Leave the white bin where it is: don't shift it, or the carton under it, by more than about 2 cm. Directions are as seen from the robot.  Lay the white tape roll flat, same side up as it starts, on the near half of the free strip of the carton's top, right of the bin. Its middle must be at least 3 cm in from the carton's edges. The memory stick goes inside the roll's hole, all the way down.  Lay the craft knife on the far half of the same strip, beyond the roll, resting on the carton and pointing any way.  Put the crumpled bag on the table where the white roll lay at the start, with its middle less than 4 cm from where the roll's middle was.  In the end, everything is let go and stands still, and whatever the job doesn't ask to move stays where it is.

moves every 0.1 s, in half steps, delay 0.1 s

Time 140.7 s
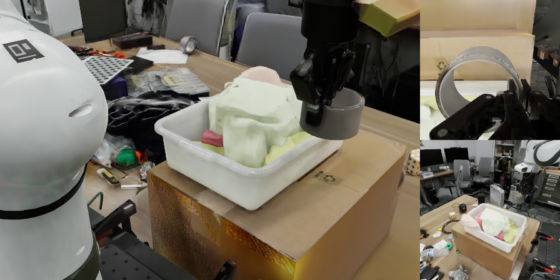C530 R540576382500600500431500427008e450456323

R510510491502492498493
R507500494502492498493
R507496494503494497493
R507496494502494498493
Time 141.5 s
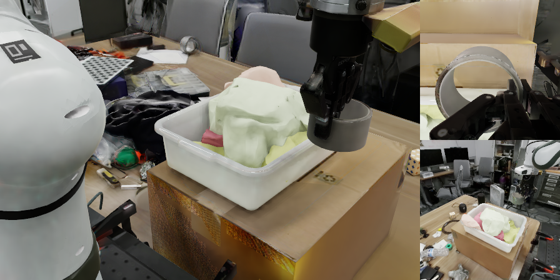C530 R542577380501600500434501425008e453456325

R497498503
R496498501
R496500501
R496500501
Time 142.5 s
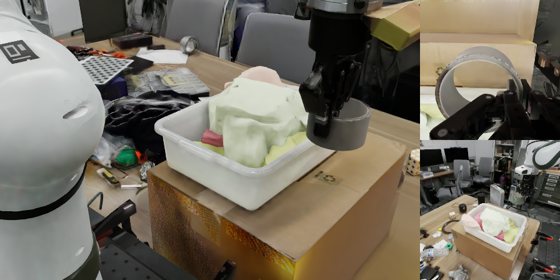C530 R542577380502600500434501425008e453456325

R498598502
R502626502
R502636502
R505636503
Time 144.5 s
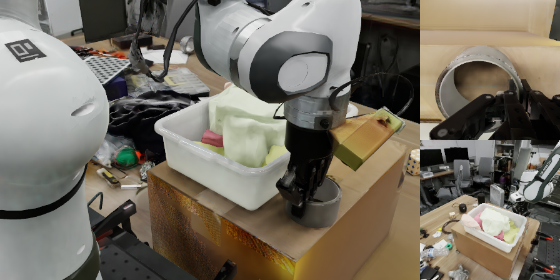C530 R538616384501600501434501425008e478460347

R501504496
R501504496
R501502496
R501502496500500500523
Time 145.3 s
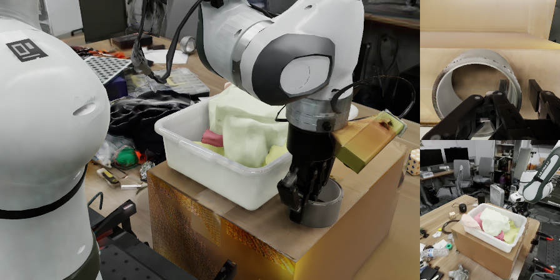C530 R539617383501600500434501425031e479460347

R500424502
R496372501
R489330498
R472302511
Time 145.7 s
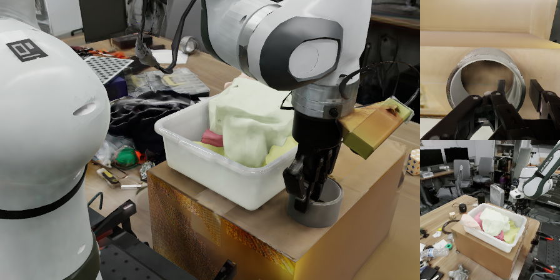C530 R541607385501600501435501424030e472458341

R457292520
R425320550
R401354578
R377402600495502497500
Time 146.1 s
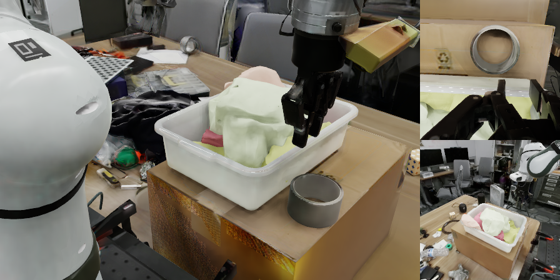C530 R535580394500600504435503424030e456456328

R367438611494502499500
R362464614494498499500
R362478614494494501500
R364484613494488501500
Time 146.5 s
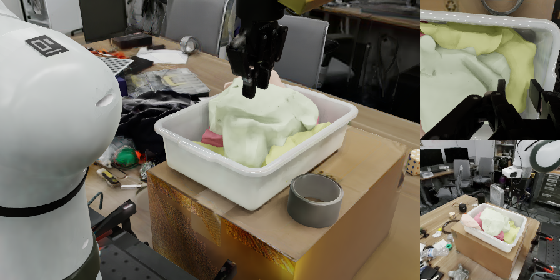C530 R514572414502600504439504421030e450456325

R366486615494484501500
R369492618494480501500
R370496620492478502500
R372504624492476500500
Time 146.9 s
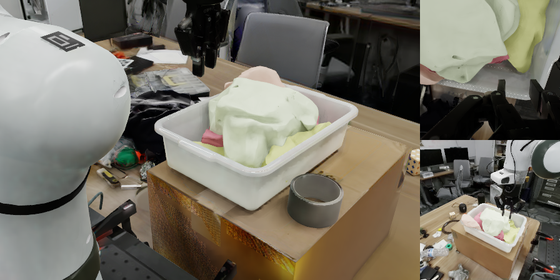C530 R493571433501600505450505414030e451456330

R376512629492474500500
R379522633492474500500
R386532637494472499500
R396550639493470497500
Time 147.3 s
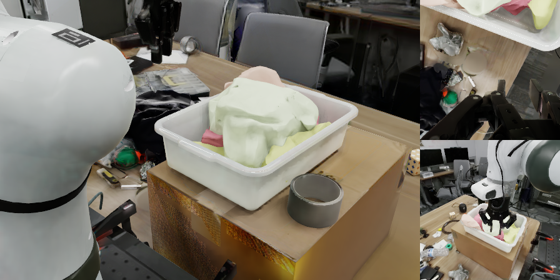C530 R472572452499600504465503406030e455457344

R404562643495470495500
R415584647497470495500
R420598650497470497500
R430620643497472497500
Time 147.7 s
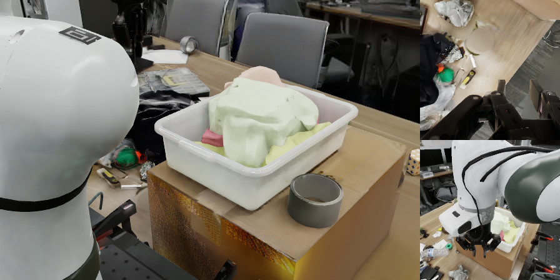C530 R457582471499600502484502401030e461463364

R440634639500472498500
R449650625500474498500
R456662613501476496500
R469672595501478496500
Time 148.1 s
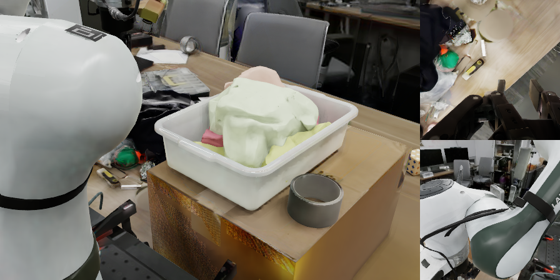C530 R447603488499600501499501400030e465477386

R476678582501480496500
R486682565503486495500
R494682555503490495500
R499672541503494495500
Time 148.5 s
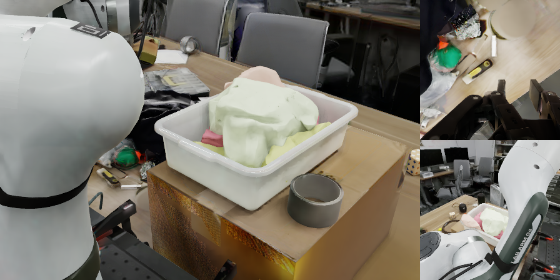C530 R443631495498600500508500400030e465496402

R504662534503496495500
R505642530505498495500
R504628528505498495500
R504604526505498495500
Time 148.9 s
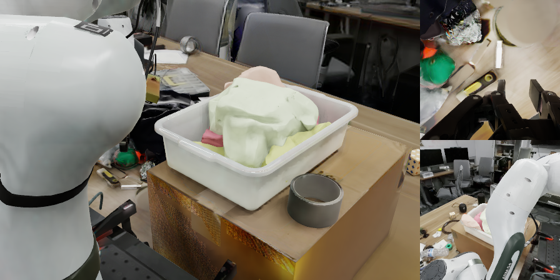C530 R443656496499600499509499400030e465514410

R503588524505500497500
R503552524505500497500
R505524523505500495500
R507504521505498495500
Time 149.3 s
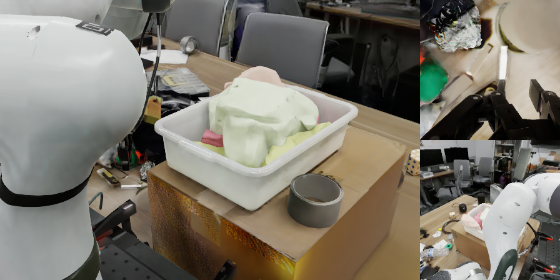C530 R443668497498600499509499400030e464524412

R506494517505498495500
R505492513505498495500
R506492509503498495500
R504494507
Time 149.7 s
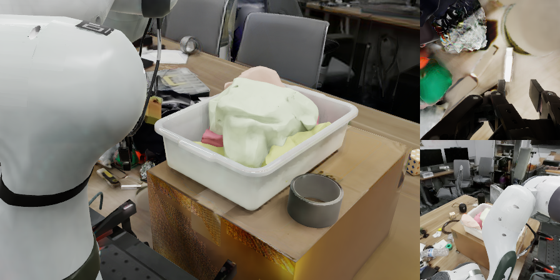C530 R443667499499600501510501401030e464525413

R503496503
hold
hold
hold
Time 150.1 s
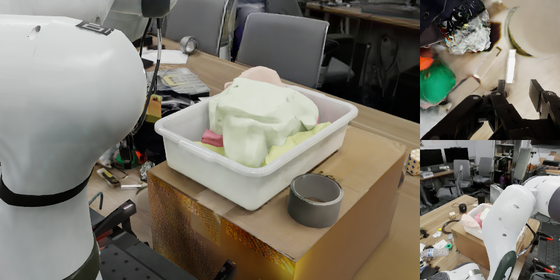C530 R443667499500600501510501401030e464525413

hold
hold
hold
hold
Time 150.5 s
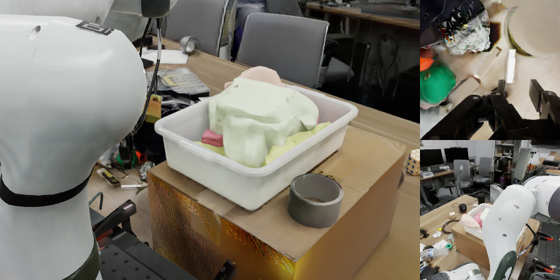C530 R443667499500600501510501400030e464525413

hold
hold
hold
hold
hold
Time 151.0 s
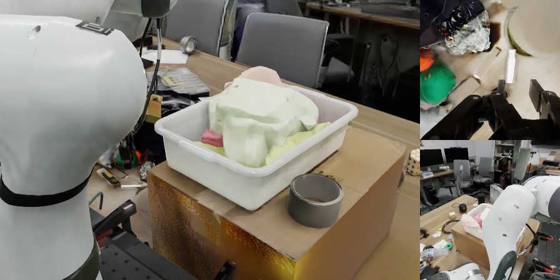C530 R443667499500600501510501400030e464525413

hold
hold
hold
hold
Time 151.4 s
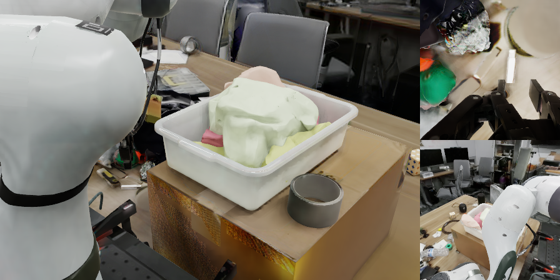C530 R443667499500600501510501400030e464525413

hold
hold
hold
hold
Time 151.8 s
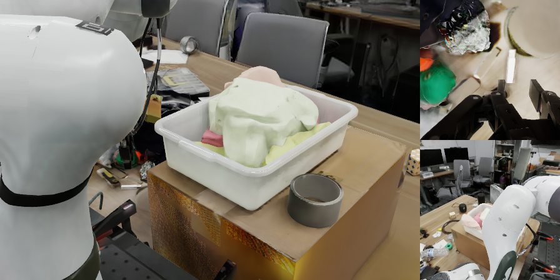C530 R443667499500600501510501400030e464525413

hold
hold
hold
hold
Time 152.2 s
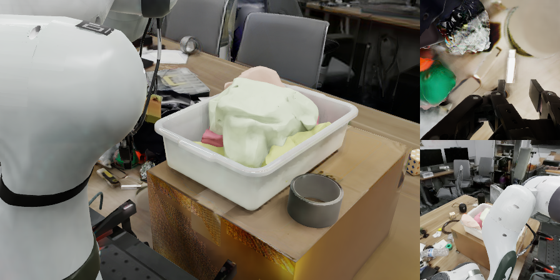C530 R443667499500600501510501400030e464525413

hold
hold
hold
hold
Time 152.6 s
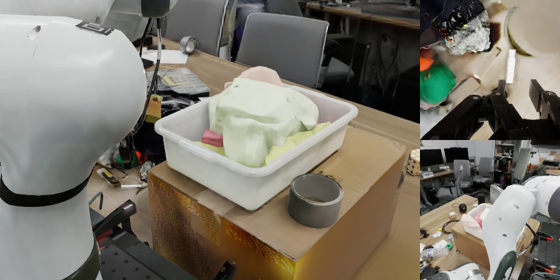C530 R443667499500600501510501400030e464525413

hold
hold
hold
hold
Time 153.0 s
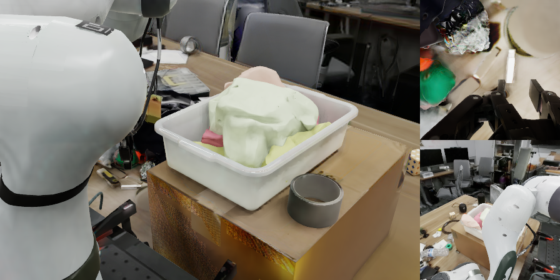C530 R443667499500600501510501400030e464525412

hold
hold
hold
hold
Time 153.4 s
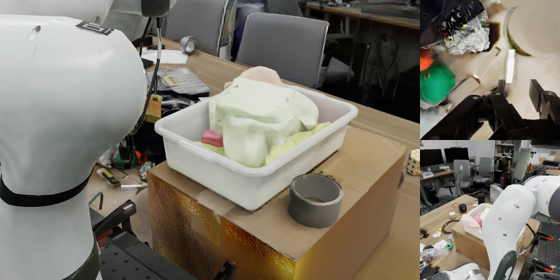C530 R444667499500600501510501400030e463526413

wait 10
R500526500500504500500
R502552500
R500574500500508500500
R497592505502508500500
R495592515504508501500
R493588524507506503500
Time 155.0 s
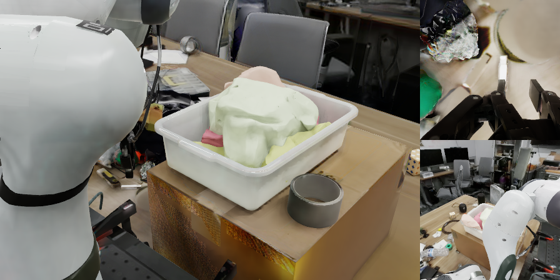C530 R445675495502600498507498400030e463530413

R492576528507504503500
R493566530509504502500
R493550530509502502500
R493536530509502502500
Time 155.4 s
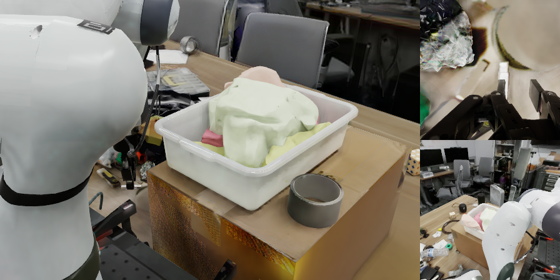C530 R444683495502600498506498400030e462537414

R494526528509502502500
R496520526507502503500
R495518524507502503500
R495520522507502503500
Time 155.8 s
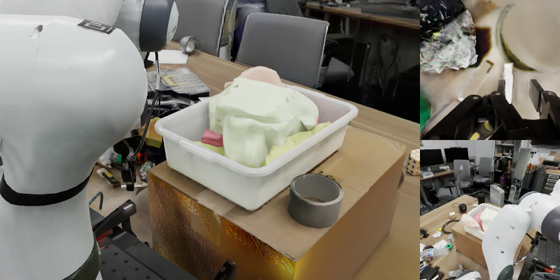C530 R444684497502600499506499400030e461540414

R494520518505502503500
R494516512
R496510509
R497502505
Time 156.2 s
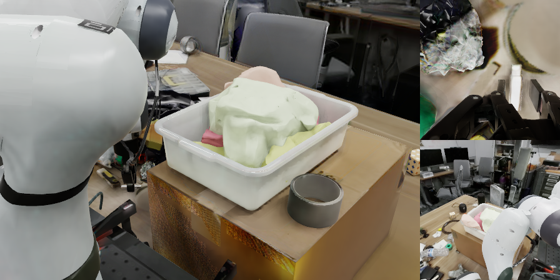C530 R444686499502600500506500400030e461542413

R500500500500500500500
hold
hold
hold
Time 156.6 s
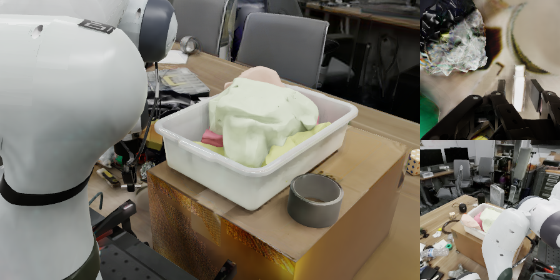C530 R444686499502600501506501400030e461543413

hold
R501500496500500500470
R499498496500500500470
R501498496500500500473
